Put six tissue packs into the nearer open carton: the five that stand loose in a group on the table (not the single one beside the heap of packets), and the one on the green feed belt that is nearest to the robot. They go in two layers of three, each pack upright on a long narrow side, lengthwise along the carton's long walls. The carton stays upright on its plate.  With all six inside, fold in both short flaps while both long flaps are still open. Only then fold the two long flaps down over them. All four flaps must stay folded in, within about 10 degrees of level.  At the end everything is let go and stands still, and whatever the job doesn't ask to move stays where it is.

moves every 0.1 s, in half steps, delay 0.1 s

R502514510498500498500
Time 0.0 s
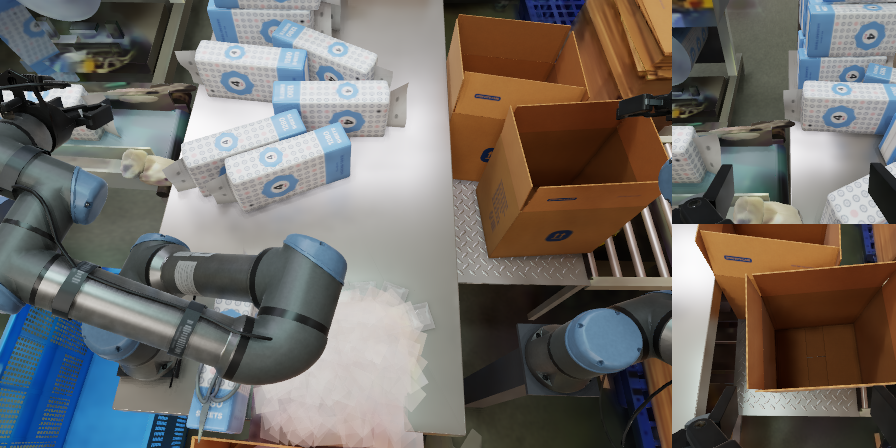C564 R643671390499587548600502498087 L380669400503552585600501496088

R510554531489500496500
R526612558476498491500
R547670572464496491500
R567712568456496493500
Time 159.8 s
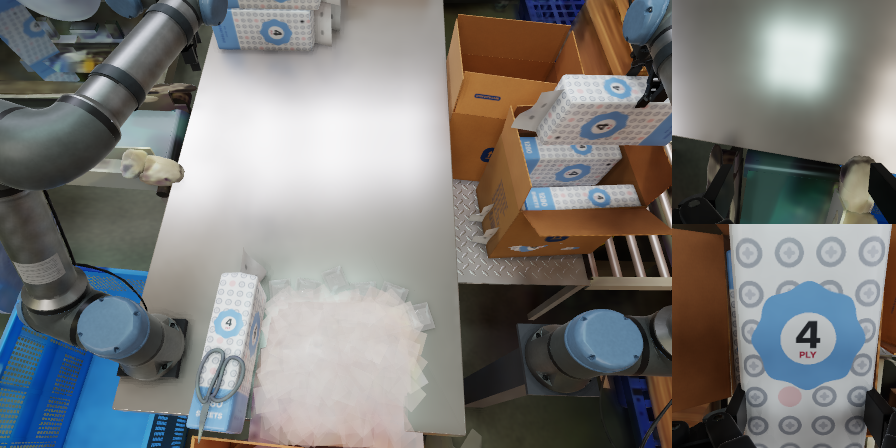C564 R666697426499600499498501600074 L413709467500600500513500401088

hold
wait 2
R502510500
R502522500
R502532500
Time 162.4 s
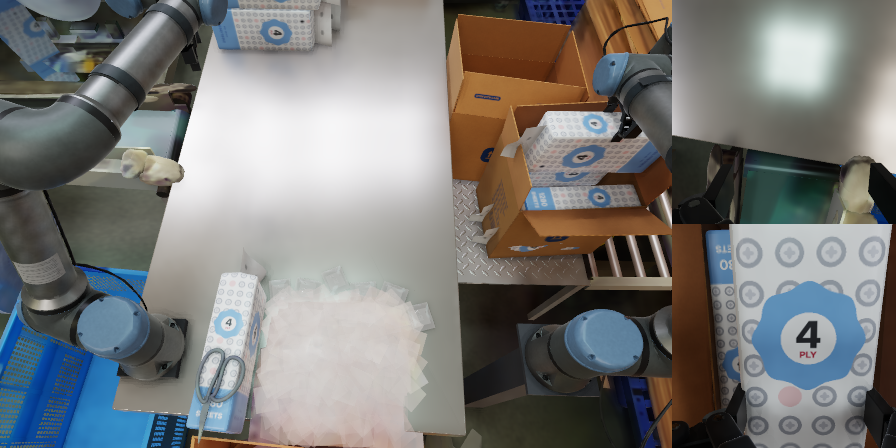C564 R667727425499600500498500600074 L413709467500600500513500401088

R502534500
R502534500
R502534500
R502536500
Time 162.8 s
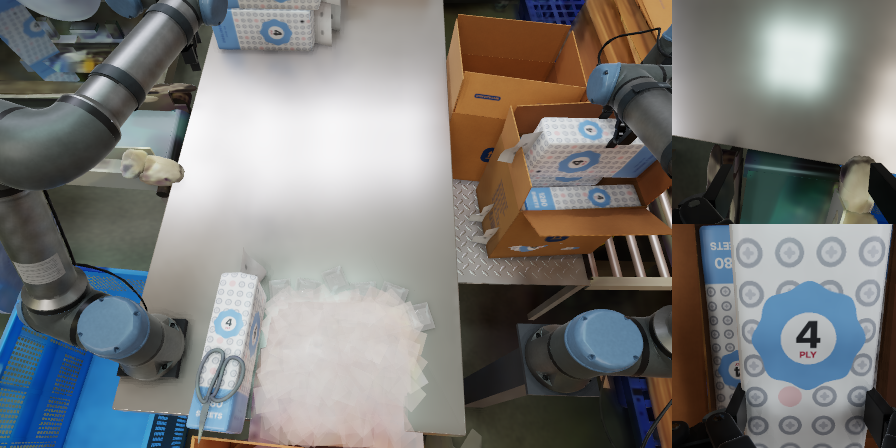C564 R667733425499600500498500600074 L413709467500600500513500401088

R502534500
R502534498
R502534500
R502536498
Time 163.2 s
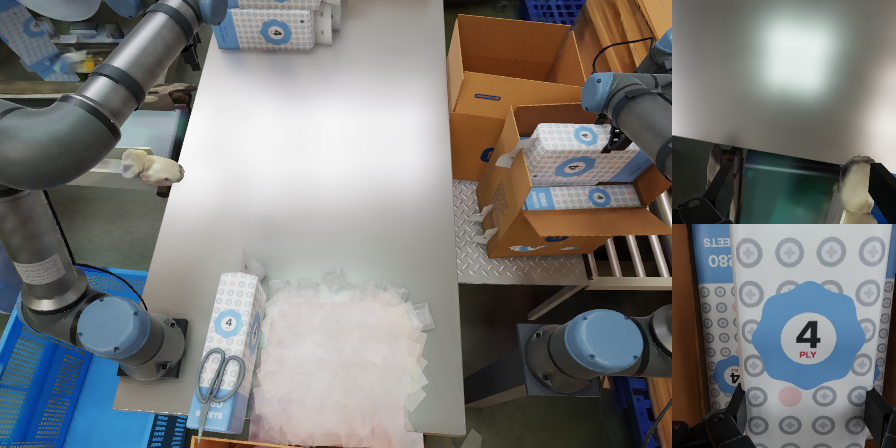C564 R667738425499600500498500600074 L413709467500600500513500401088

R502534500
R502534498
R502534500
R502536500
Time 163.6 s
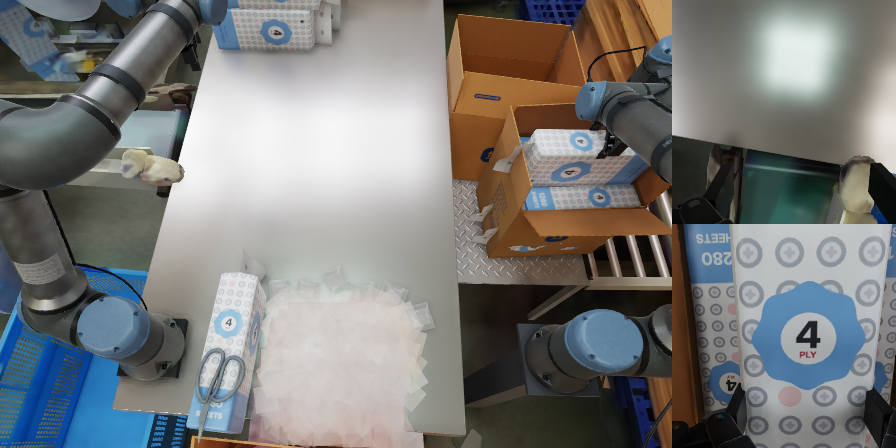C564 R667744425499600500498500600074 L413709467500600500513500401088

R502534500
R502534500
R502534498
R500536500
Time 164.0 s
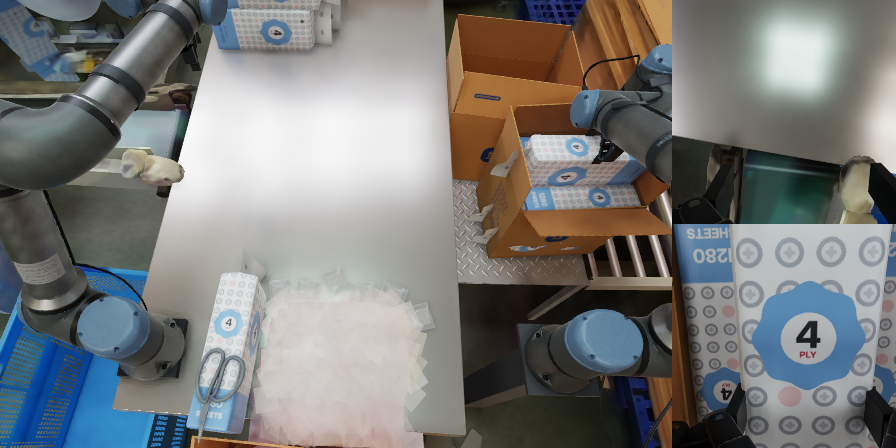C564 R667750425499600500498500600074 L413709467500600500513500401088

R500534498
R500534500
R502534498
R502536500
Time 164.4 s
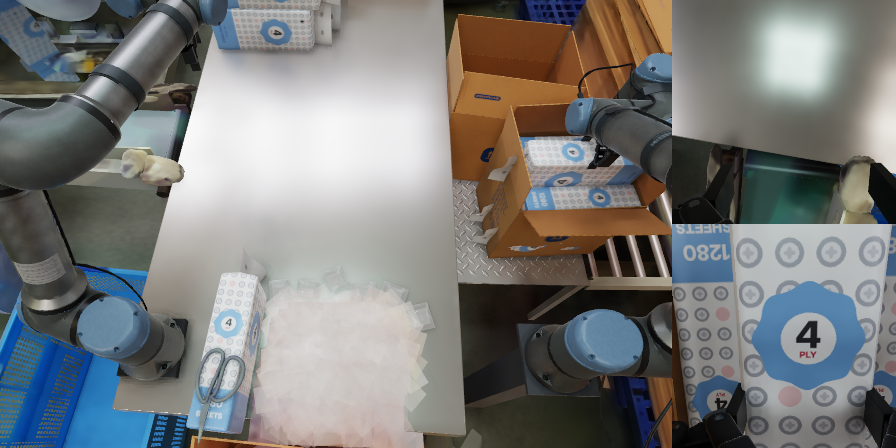C564 R667756425499600500498500600074 L413709467500600500513500401088

R502534500
R502534500
R502534498
R502536498
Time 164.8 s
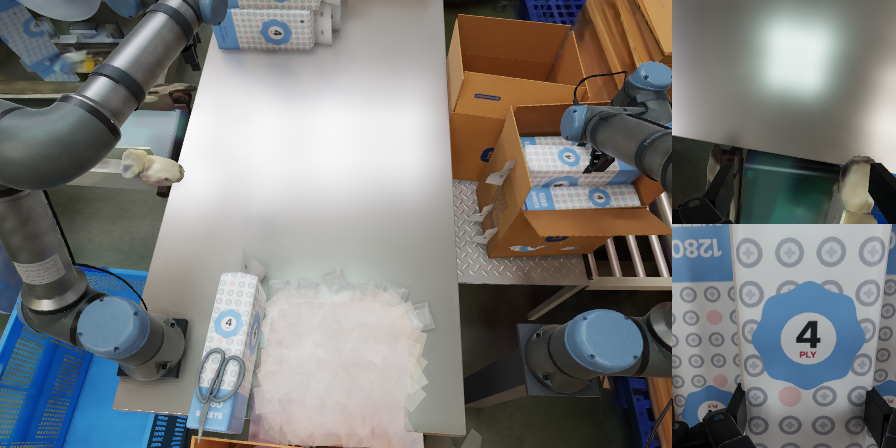C564 R667762425499600500498500600074 L413709467500600500513500401088

R500534498
R500534500
R502532500
R502532500
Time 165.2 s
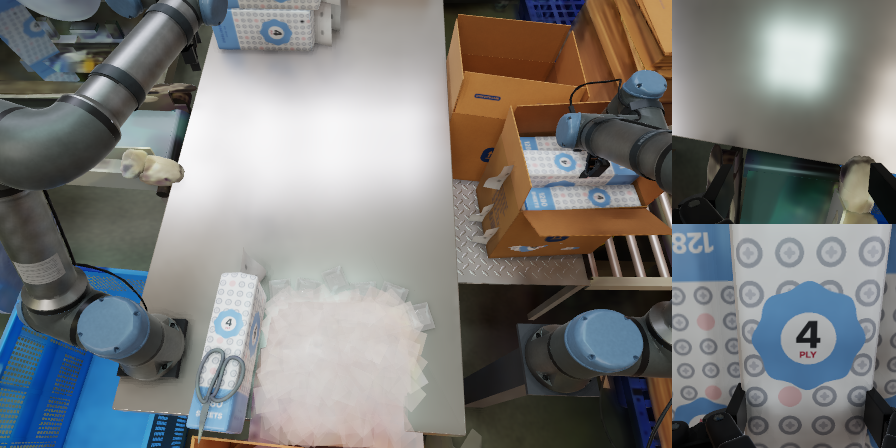C564 R667767425499600500498500600074 L413709467500600500513500401088

R502530498
R502524498
R500520498
R500518498
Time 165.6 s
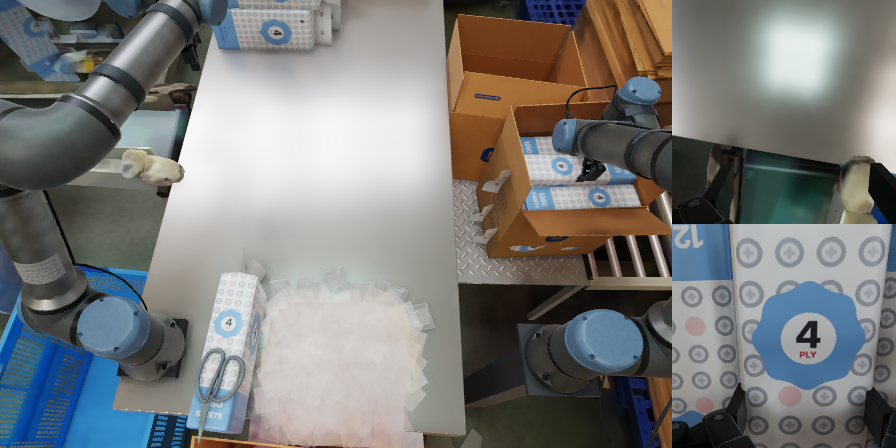C564 R667772425499600500498500600074 L413709467500600500513500401088

R502520498
R502518500
R502512500
R500508498
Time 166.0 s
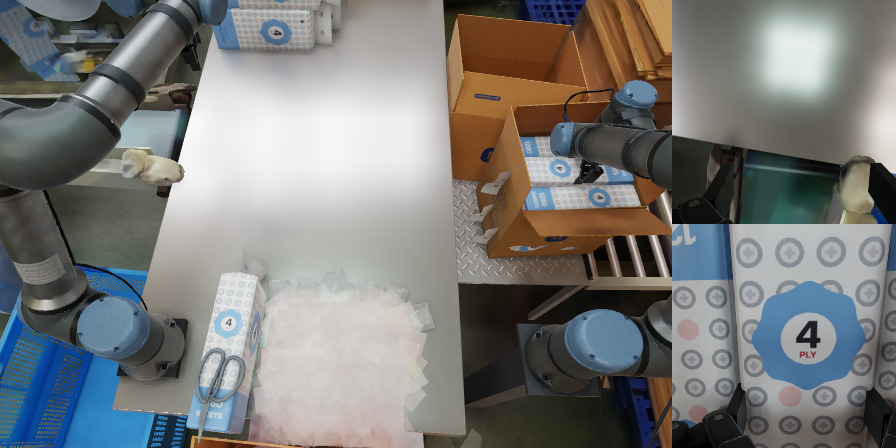C564 R667775425499600500498500600074 L413709467500600500513500401088

R502504498
R502504498500500498514
R502502500500500498514
R500502500500500500514
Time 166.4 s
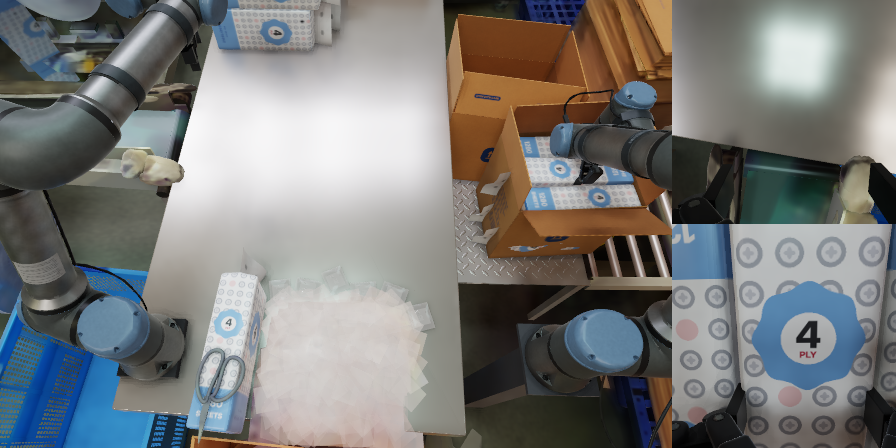C564 R668775425500600500498500600076 L413709467500600500513500401088

R500500500500500500509
hold
hold
hold
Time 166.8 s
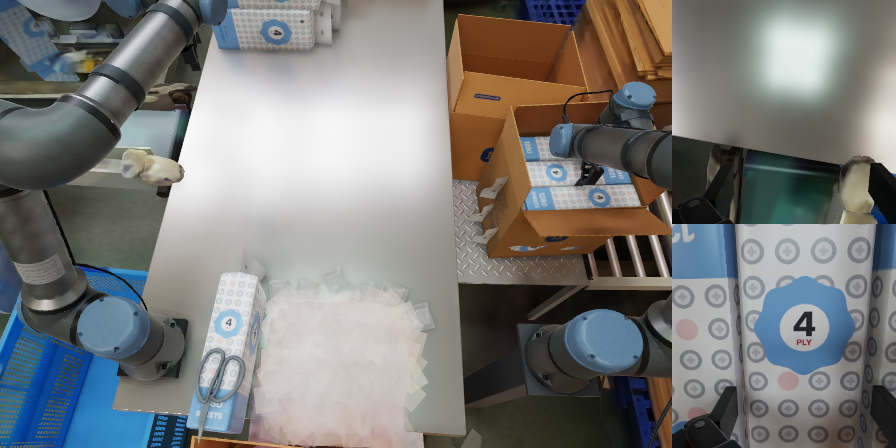C564 R668775425500600500498500600088 L413709467500600500513500401088

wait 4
R500488500
R500476500
R500478500
R500476502
R500474500
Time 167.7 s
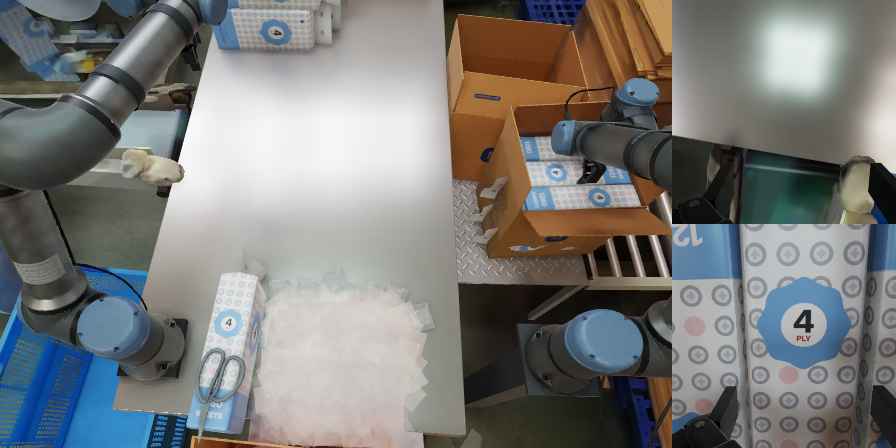C564 R668772425500600500498500600088 L413709467500600500513500401088

R500476502
R500488500
hold
hold
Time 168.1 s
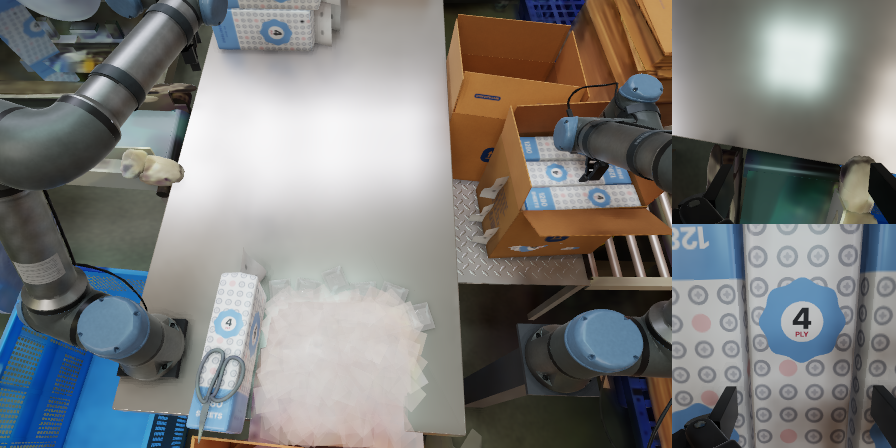C564 R668769425500600500498500600088 L413709467500600500513500401088

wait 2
R501488504
R500454510
R502406518
R503358516
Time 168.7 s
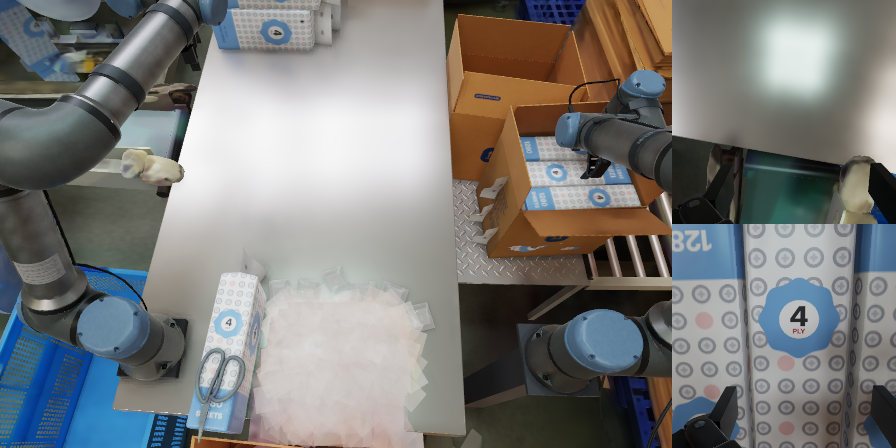C564 R668765426500600499498501600088 L413709467500600500513500401088

R504326507
R503308493
R502310479
R502324467
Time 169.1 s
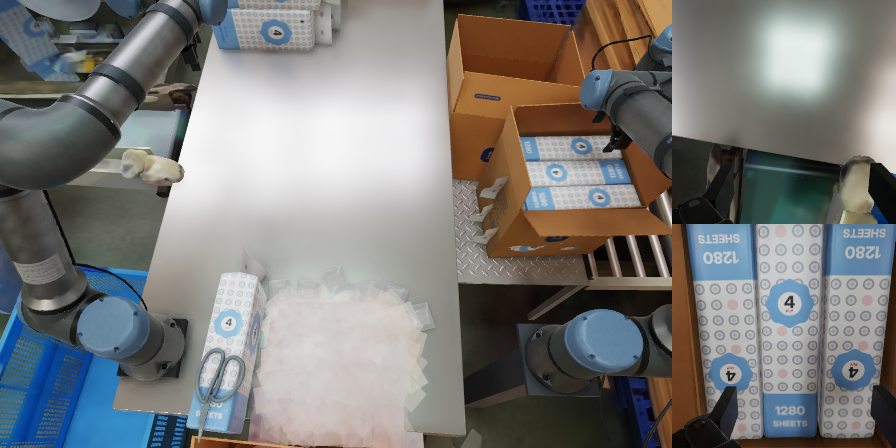C564 R668733426500600499498501600088 L413709467500600500513500401088

R501358465
R501408473
R502460487
R501490496
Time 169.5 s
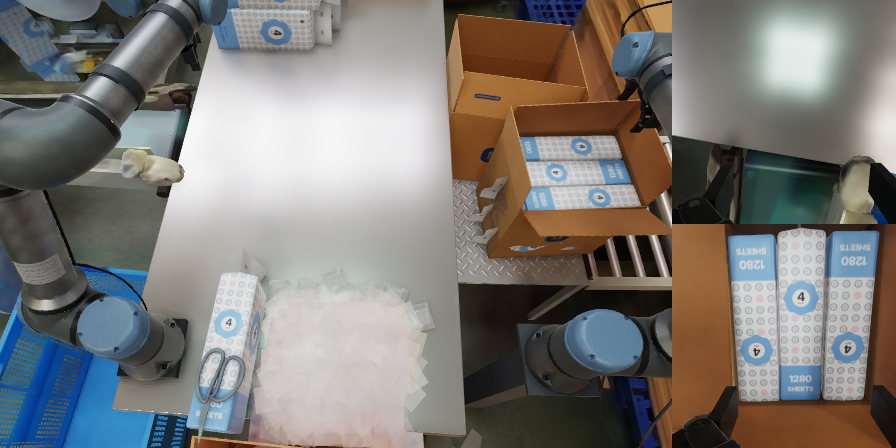C564 R668710421500600500498500600088 L413709467500600500513500401088

hold
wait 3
R477514509
R416550527
R335594541
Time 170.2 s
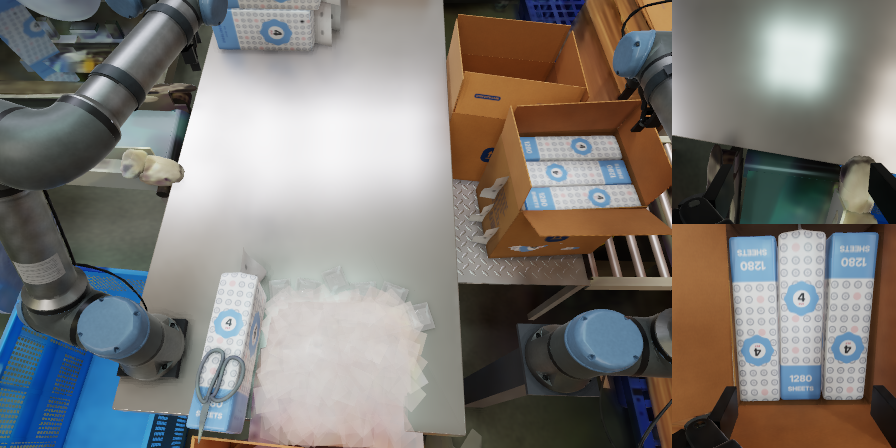C564 R666711422500600500498500600088 L413709467500600500513500401088

R276628535
R260634512
R288618490
R356580482
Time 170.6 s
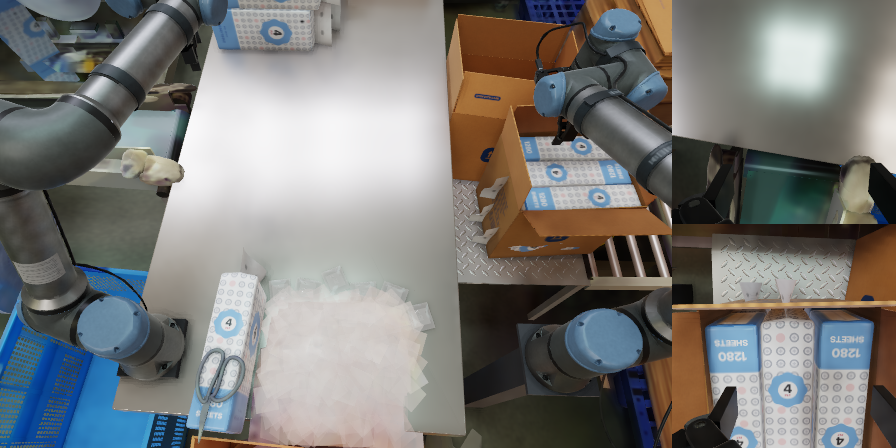C564 R628732426500600500498500600088 L413709467500600500513500401088

R434538489
R483512495
hold
hold
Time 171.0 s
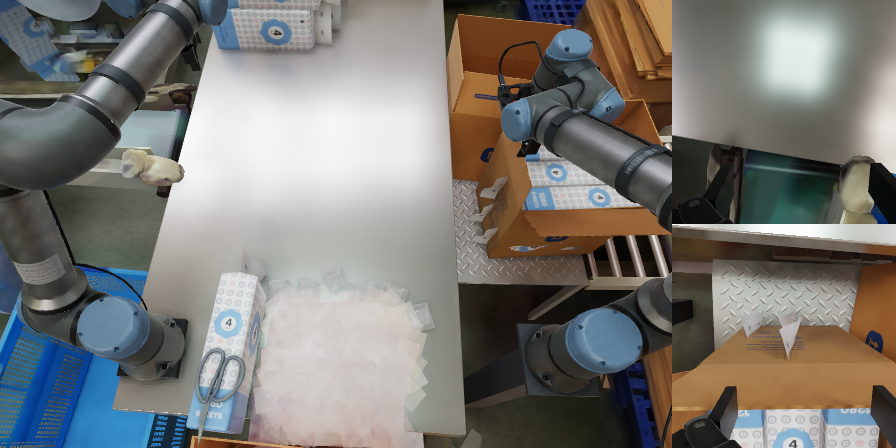C564 R615739424500600500498500600088 L413709467500600500513500401088

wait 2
R502514500500500500460
R504526501500500500460
R508534500500500500460
R508528500500500500460
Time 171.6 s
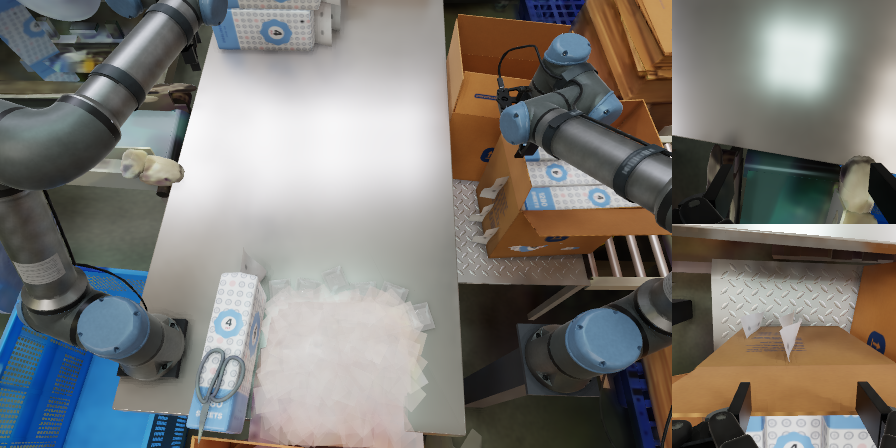C564 R615742424500600500498500600064 L413709467500600500513500401088

R518518500500500500460
R527508501500500500460
R533502502500500500469
R531500500500500500483
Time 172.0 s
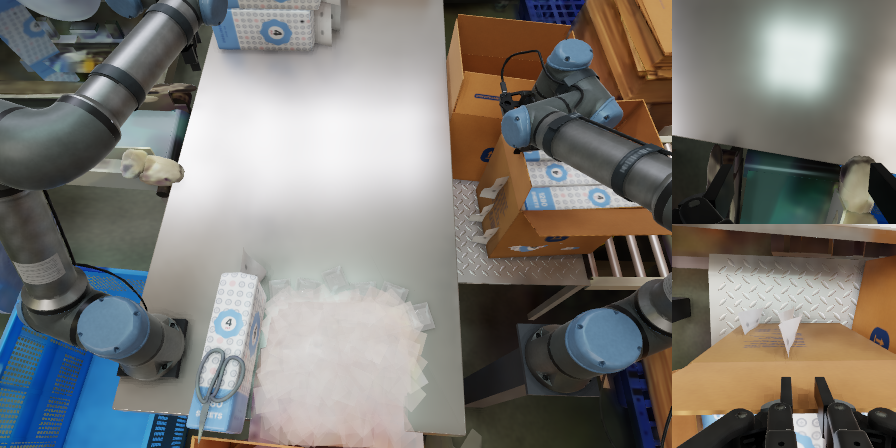C564 R618745424500600500498500600011 L413709467500600500513500401088

R531500500500500500495
R533500500
R533498502
R531498502
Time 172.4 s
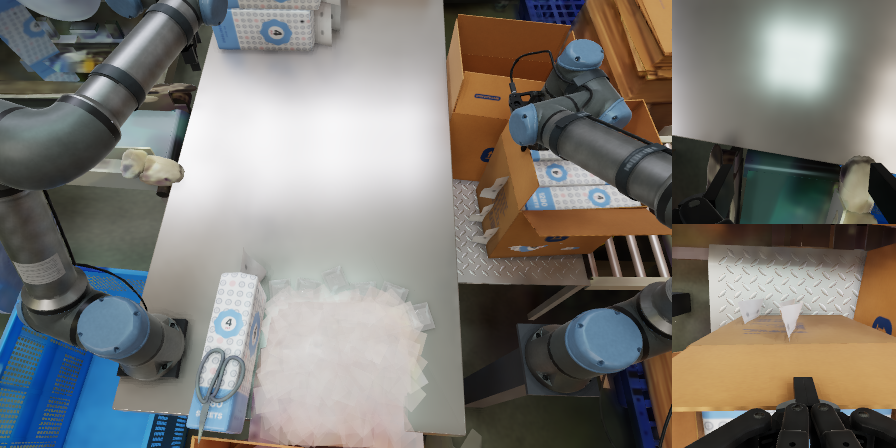C564 R624745424500600500498500600001 L413709467500600500513500401088

R529504502
R529510502
R531514502
R529516500
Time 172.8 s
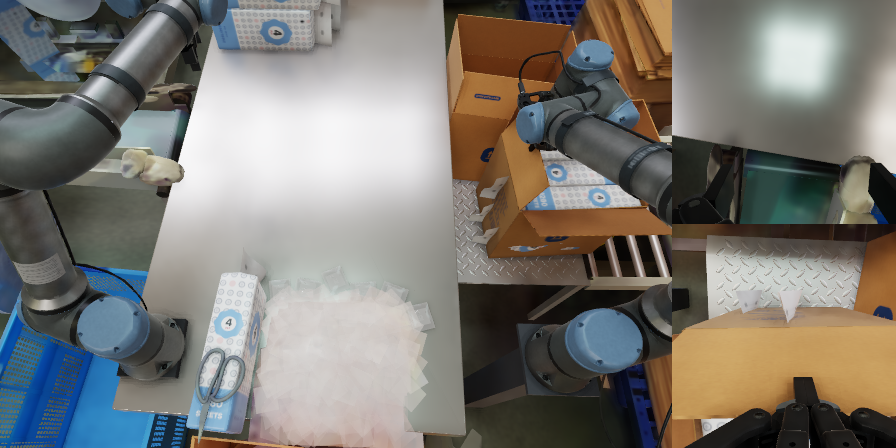C564 R629746425500600500498500600001 L413709467500600500513500401088

R526516499
R526520499
R529520500
R527520501
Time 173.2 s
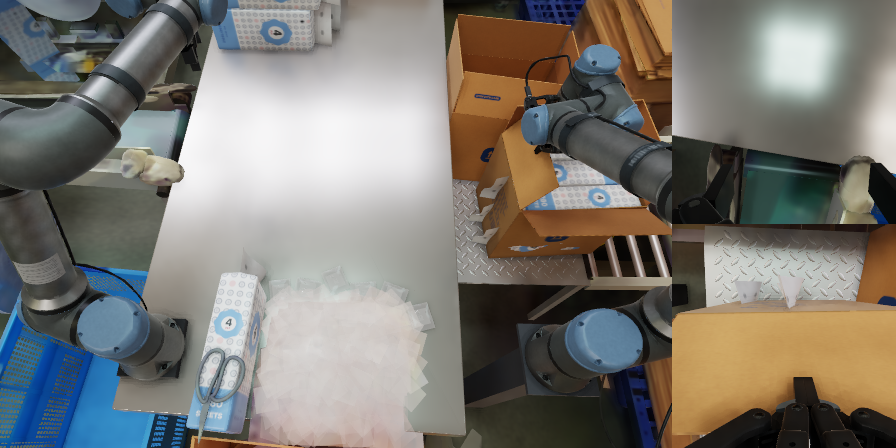C564 R634749425500600500498500600001 L413709467500600500513500401088

R523522502
R520526500
R520528500
R520526500
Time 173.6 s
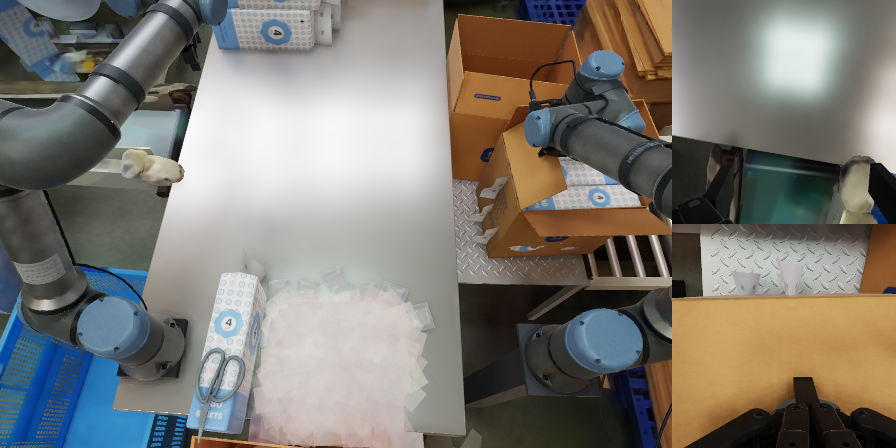C564 R638753425500600500498500600001 L413709467500600500513500401088

R518526500
R518528500
R518530498
R516528499
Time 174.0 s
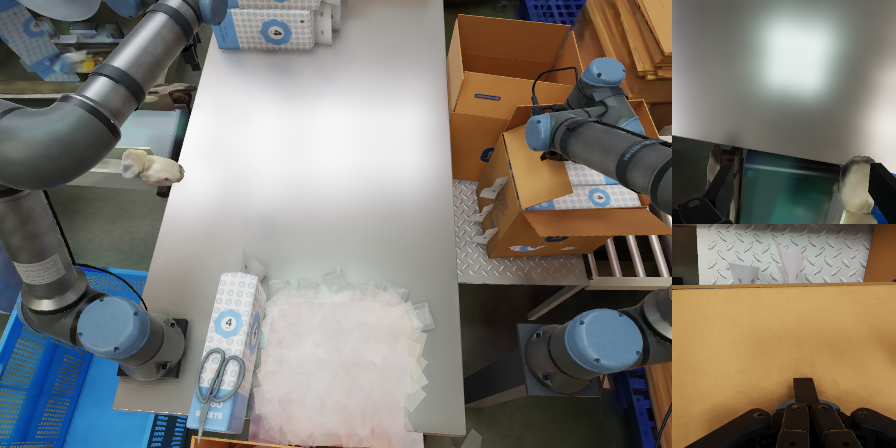C564 R641758425500600500498500600001 L413709467500600500513500401088

R514528499
R512530500
R512532500
R510530500
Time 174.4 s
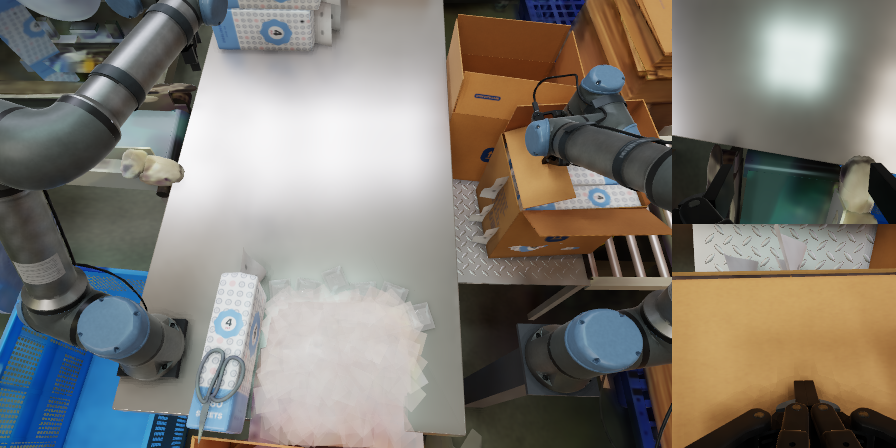C564 R643763425500600500498500600001 L413709467500600500513500401088

R508524500
R506520501
R504518499
R504520499
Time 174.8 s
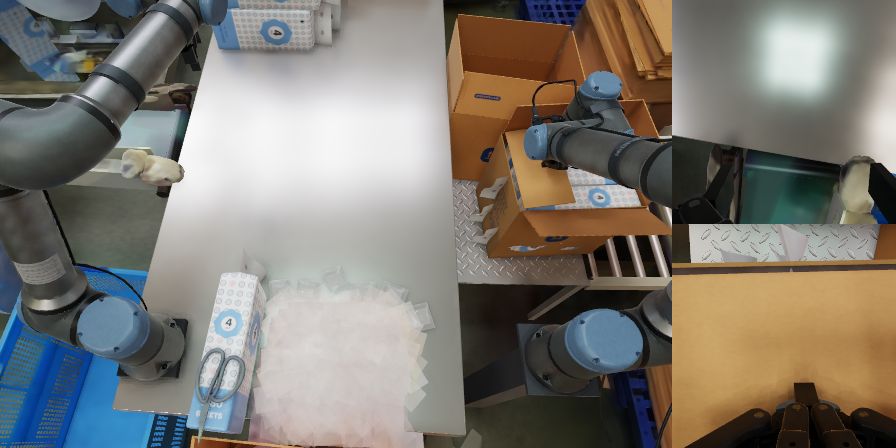C564 R645768425500600500498500600001 L413709467500600500513500401088

R504512499
R504506499
R502488500
R502476500
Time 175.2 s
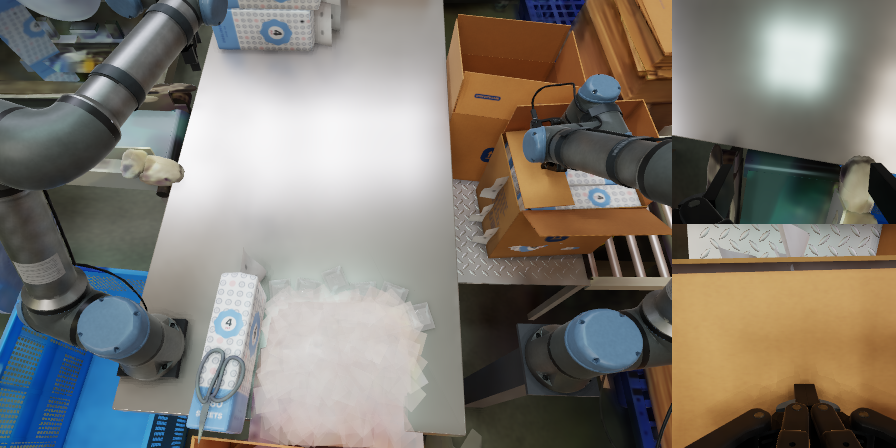C564 R645770425500600500498500600001 L413709467500600500513500401088

R500466502
R500466502
R500466502
R500466502
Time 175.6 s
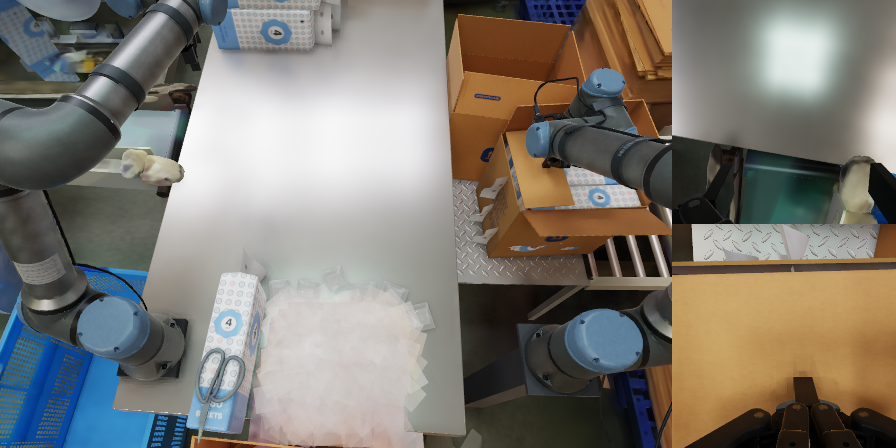C564 R645765425500600500498500600001 L413709467500600500513500401088

R500476502
R500488502
hold
hold
